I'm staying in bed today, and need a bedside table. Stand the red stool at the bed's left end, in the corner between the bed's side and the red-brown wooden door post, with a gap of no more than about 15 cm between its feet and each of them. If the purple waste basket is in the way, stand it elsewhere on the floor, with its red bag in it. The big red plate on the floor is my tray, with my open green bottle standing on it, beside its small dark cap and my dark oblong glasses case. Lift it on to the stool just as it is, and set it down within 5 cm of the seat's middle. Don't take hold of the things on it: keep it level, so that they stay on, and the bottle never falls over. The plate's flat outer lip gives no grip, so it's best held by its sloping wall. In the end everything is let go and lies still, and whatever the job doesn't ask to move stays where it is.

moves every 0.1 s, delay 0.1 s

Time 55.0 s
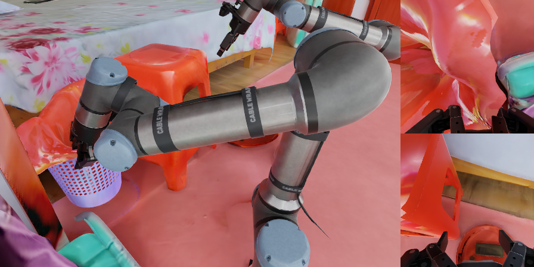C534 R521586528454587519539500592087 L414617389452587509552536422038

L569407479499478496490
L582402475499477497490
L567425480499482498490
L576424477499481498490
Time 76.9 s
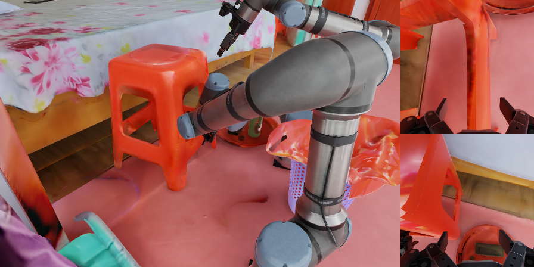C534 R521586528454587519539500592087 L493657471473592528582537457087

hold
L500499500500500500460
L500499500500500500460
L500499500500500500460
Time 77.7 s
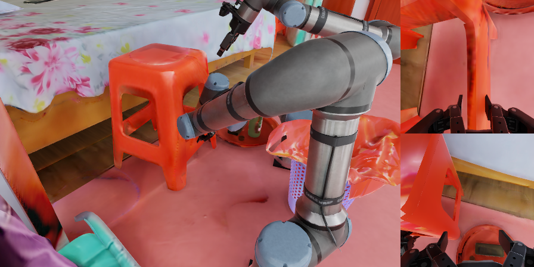C534 R521586528454587519539500592087 L493657471473592528582537457038

L500499500500500501463
hold
hold
hold
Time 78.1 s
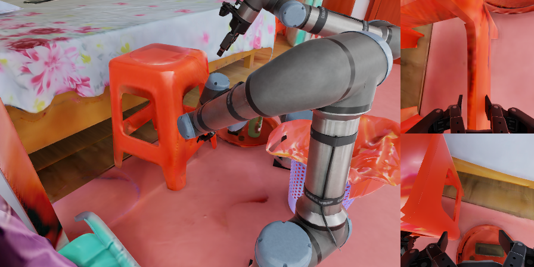C534 R521586528454587519539500592087 L493657471473592528582537457038

hold
L501495497
L502491494
L504486490
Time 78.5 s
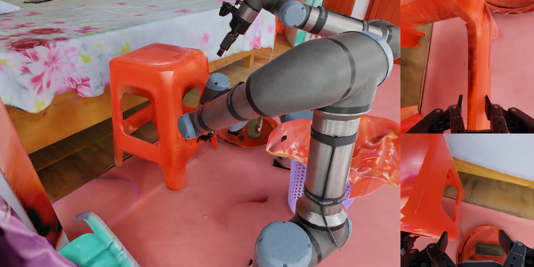C534 R521586528454587519539500592087 L493656471472592528582538457038

L505484487
L505482486
L505482485
L505481485
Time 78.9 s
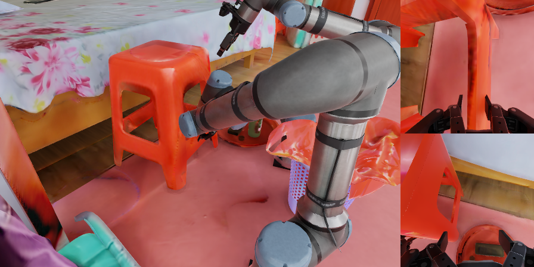C534 R521586528454587519539500592087 L494653468472592528582538457038

L505481485
L504485488
L503490491
L502495495
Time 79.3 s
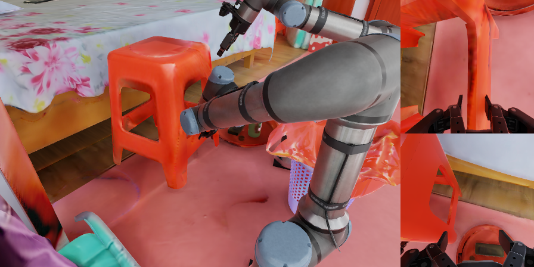C534 R521586528454587519539500592087 L495648465472592528582538457038

L501498497
hold
hold
hold
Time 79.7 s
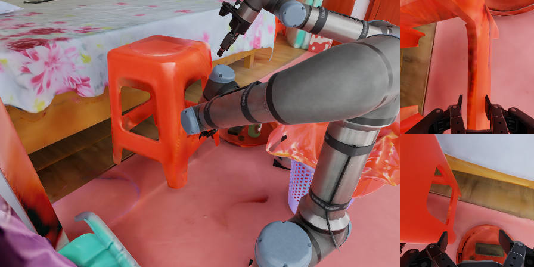C534 R521586528454587519539500592087 L496647464472592528582538457038

hold
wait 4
L496500499
L484501493499501499490
L466502484498503499490
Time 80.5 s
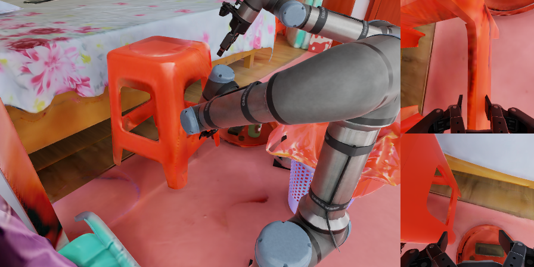C534 R521586528454587519539500592087 L495647464473592528582538457038

L445504472498505498490
L426504459498507498490
L412504447498508498490
L403504435499509499490
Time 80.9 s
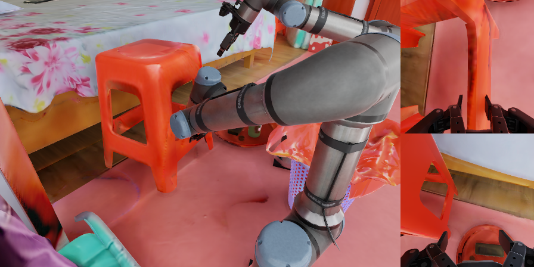C534 R521586528454587519539500592087 L484648459475593527581536453038

L401504425500509500490
L403503419501510501490
L410502417502509501490
L422500421503508502490
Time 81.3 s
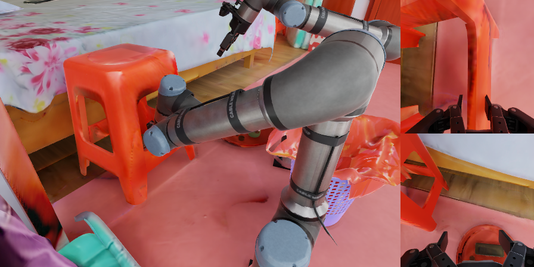C534 R521586528454587519539500592087 L460649443477593529577535447038

L436500431503507502490
L454499447502505502490
L471499465501504502490
L484500479
